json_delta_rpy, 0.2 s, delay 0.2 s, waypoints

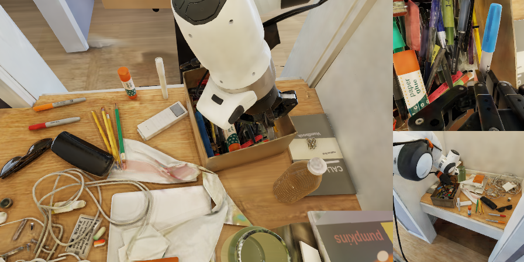R 672 195 100, -7 44 -90, 0 90 44, 10. Camera 928 43 553, -45 0 -89, -1 100 0

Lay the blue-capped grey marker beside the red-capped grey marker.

{"arm": {"position": {"x": -21.2, "y": -23.6, "z": 66.4}, "rotation": {"roll": 0.3, "pitch": 1.6, "yaw": -0.3}, "grip": 0.00}}
